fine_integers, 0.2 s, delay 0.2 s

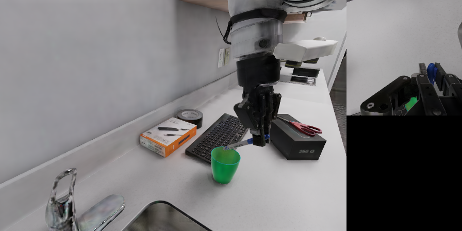R 476 -19 176, -26 10 -96, 33 94 1, 13. Camera 448 341 374, 53 -74 -42, -82 -58 -1
47650,-1893,17613,-4753,-28232,-752,1309

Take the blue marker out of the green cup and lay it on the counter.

47216,-1748,17991,-4862,-28782,-490,2
